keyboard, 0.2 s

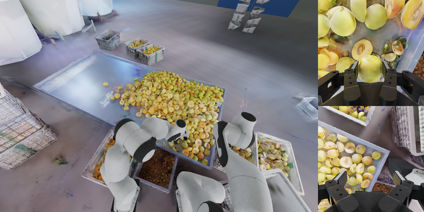R 455 828 363, -1 100 0, -5 0 -100, 85. L 170 1065 500, 0 100 10, -13 9 -99, 43. Camera 1545, 2 76 64, 100 -2 0

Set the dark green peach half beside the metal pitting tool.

L> a38 w33
